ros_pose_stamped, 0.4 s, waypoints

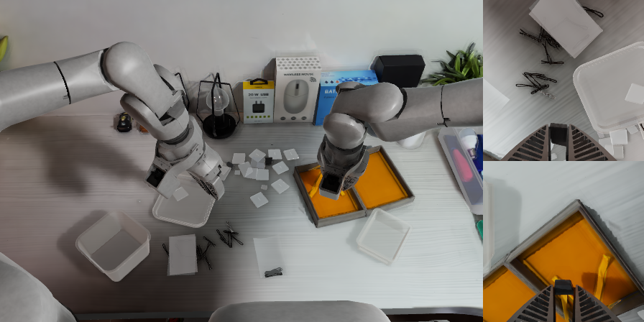R 546 -192 78, 30 -15 -94, 42 91 -1, 19. L 491 97 128, 19 -23 -95, 65 76 -6, 18. Camera -94 39 891, 66 0 -75, -1 -100 -1
right_pose: {position: {x: 0.5461, y: -0.1915, z: 0.0783}, orientation: {x: 0.210, y: 0.963, z: -0.040, w: 0.165}}
right_gripper: {position: 0.0195}
left_pose: {position: {x: 0.4909, y: 0.0975, z: 0.1277}, orientation: {x: 0.338, y: 0.929, z: -0.078, w: 0.129}}
left_gripper: {position: 0.0178}

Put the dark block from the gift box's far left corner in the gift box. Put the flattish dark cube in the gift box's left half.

right_pose: {position: {x: 0.5463, y: -0.1985, z: 0.0828}, orientation: {x: 0.215, y: 0.961, z: -0.037, w: 0.169}}
right_gripper: {position: 0.0130}
left_pose: {position: {x: 0.4962, y: 0.0340, z: 0.1369}, orientation: {x: 0.530, y: 0.826, z: -0.115, w: 0.153}}
left_gripper: {position: 0.0119}
